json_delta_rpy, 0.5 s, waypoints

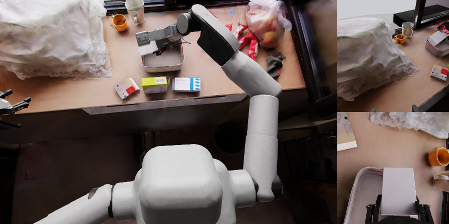R 589 45 119, 28 49 -83, 91 14 39, 59. L 365 527 223, 70 -40 -59, -49 -87 1, 70. Camera 75 34 906, 26 -3 -97, -10 -99 0

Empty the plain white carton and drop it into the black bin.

{"right": {"position": {"x": -0.1, "y": -32.1, "z": -16.0}, "rotation": {"roll": -0.3, "pitch": 0.2, "yaw": -0.1}, "grip": 0.80}}
